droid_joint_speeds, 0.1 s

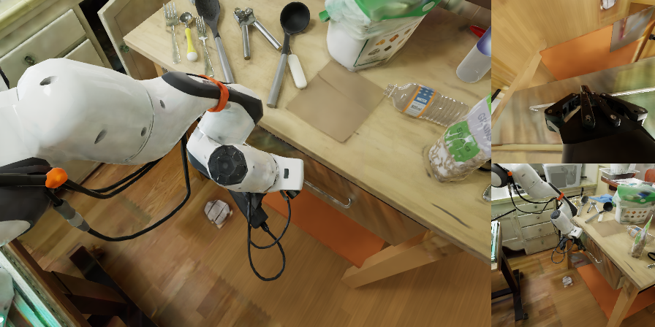R joints -30 54 13 -97 64 185 -77, 669 -309 87, 52 -13 -84, 25 97 1, 0. Camera 333 -448 850, 34 30 -89, 65 -76 0

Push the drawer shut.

[0.09, 0.04, -0.09, 0.09, -0.02, -0.05, 0.12, 1.00]
